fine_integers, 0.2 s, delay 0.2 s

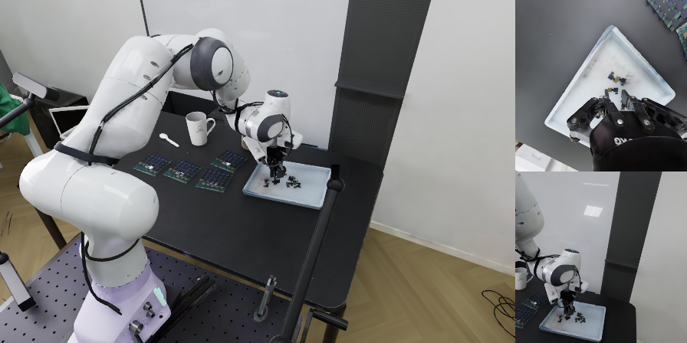R 645 -107 31, 0 0 -100, 73 68 0, 34. Camera -285 -437 862, 71 31 -63, 39 -92 -1
64510,-10661,3131,-12576,-28740,22,3449

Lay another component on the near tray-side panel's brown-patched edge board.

64565,-10824,1976,-12576,-28752,18,3463
